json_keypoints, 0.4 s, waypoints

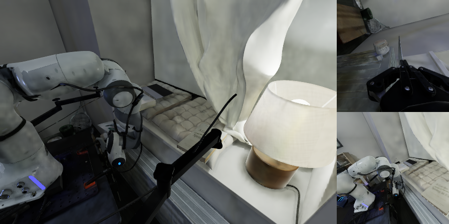R 308 376 -159, 10 98 -15, 24 12 96, 3. Camera 205 -550 537, 47 71 -52, 84 -55 0
{"arm": {"points": [296.2, 258.3, -140.9, 305.2, 375.0, -169.5, 310.7, 377.7, -147.8]}}

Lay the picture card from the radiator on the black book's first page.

{"arm": {"points": [312.5, 201.0, -0.8, 269.0, 307.0, -37.8, 273.9, 313.5, -19.5]}}
